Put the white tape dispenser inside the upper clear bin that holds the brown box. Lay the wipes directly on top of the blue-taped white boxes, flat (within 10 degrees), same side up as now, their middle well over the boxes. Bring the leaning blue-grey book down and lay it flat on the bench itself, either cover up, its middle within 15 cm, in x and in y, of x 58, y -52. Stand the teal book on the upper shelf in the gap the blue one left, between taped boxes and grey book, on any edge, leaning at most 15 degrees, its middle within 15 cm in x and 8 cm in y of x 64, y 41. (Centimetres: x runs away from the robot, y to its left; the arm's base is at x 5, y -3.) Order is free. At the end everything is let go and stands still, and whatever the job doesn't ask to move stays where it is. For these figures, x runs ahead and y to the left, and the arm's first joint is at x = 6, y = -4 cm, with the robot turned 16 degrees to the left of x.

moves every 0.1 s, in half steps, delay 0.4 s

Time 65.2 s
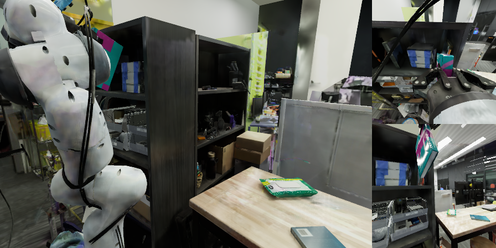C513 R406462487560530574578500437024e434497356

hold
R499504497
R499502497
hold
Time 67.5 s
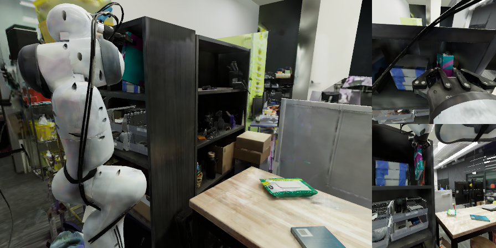C513 R439460521566516574575497434024e438495370

R522538525512496498490
R511538511509496499490
R504536500509496499490
R495534487512496498490
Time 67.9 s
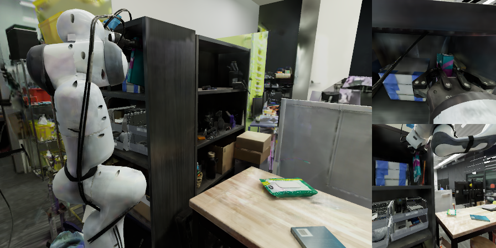C513 R446464530566510575575497434024e438495373

R491532476515496496490
R483530462518498493490
R476532450522498490490
R473532445523498488490
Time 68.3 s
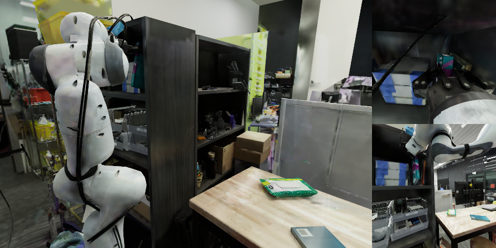C513 R447469533566507575575497434024e438495374

R477532442522498490490
R488530447518500494490
R495528455514500497490
R503524462509502499490
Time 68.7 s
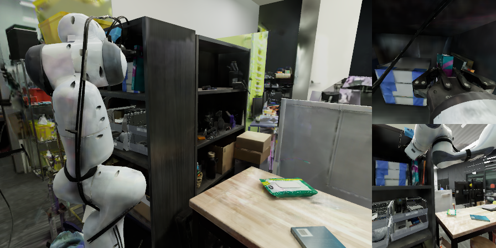C513 R443472531565496576576497435024e438495371

R506522470506502502490
R509520473505502504490
R510518476505502504490
R512518477505502504490
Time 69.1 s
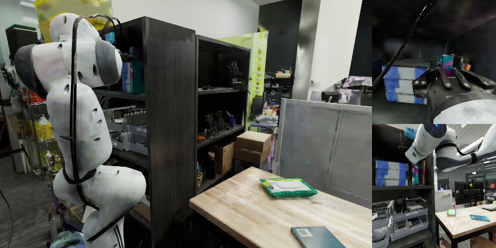C513 R440473528563489576577497436024e437495367

R511518479503502503490
R510518481
R508518486
R506516492
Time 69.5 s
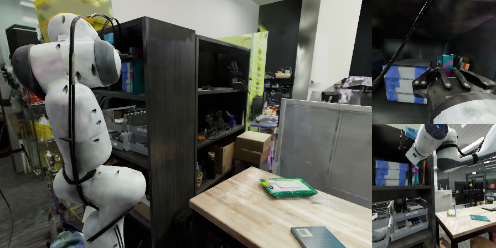C513 R440473527563487576577498436024e436495365

R505514498
R506512502
R507510505
R506510507
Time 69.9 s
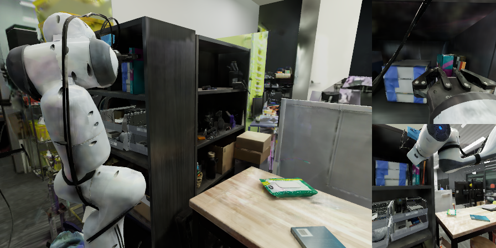C513 R440474524564486576576500435024e435496363

R506510507
R506510507
R506510507
R506510507
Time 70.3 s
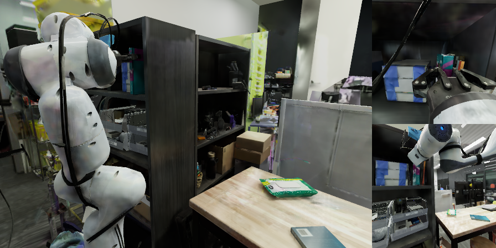C513 R440474524564486576577500436024e435496362

R506510507
R506510507
R506510507
R506510507497502501527
R506510507497502501527
R506510507497502501527
R498500506500500500520
R483490504504498502512
R480484500
R480484500
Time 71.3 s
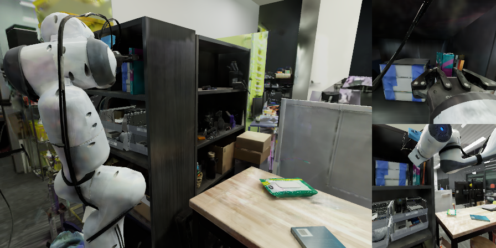C513 R443477524565488575575499434040e435496362

R483484499
R489488500
R496492500
hold
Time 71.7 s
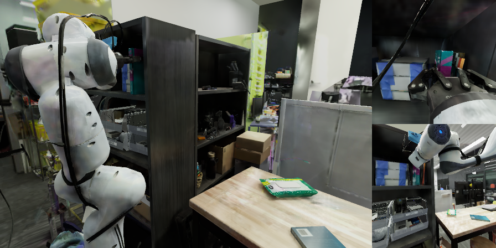C513 R442477524565489575576499435051e435496363

hold
R501502503
R496502498
R492500494
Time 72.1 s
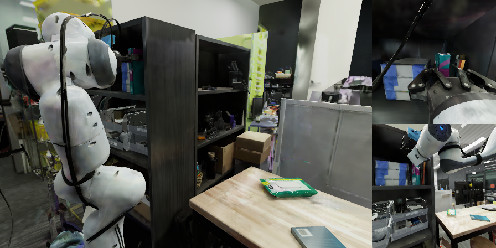C513 R441475524564488576576500435051e435496363

R477500477
R466500462
R449500435
R438502411
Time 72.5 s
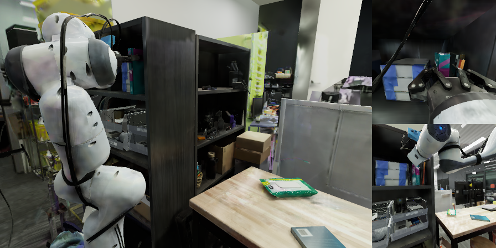C513 R441476524565488575576500435051e435496362

R447514384497504503492
R461524366496508505493
R512544355498518514487
R556562354500524522494
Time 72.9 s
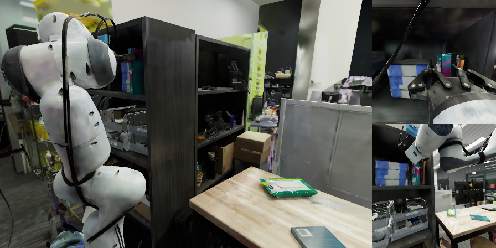C513 R433474520564487576576502436051e435496359

R608582359505532530488
R641594364510538539494
R665606375516540544489
R672610382521540548494
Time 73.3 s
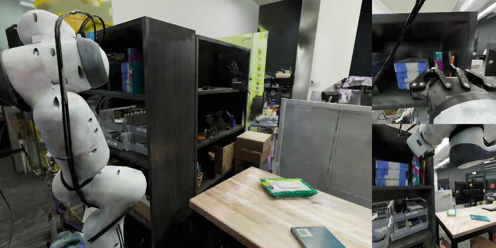C513 R429477503569492572572508431037e434499349

R676614394524540550489
R676618403529540549493
R677620421533542551489
R677624432534542552494
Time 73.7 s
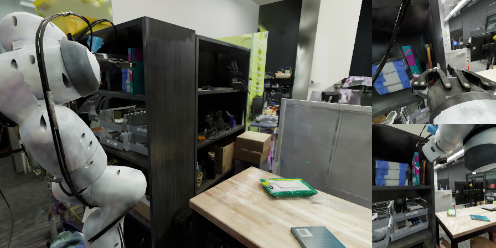C513 R449490487583504556553526419027e434503338

R675626451536542552489
R672628465536542552494
R667630486536540552490
R664634503536542552495
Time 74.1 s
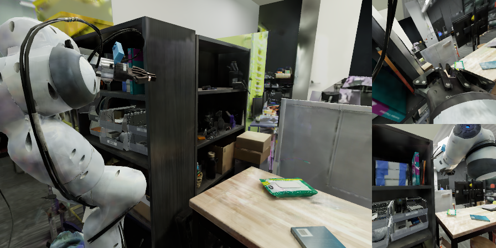C513 R475506476590520538525549416014e435506334

R662636519536544552492
R659636529535546550500
R658632543536548548500
R658628552535550545500
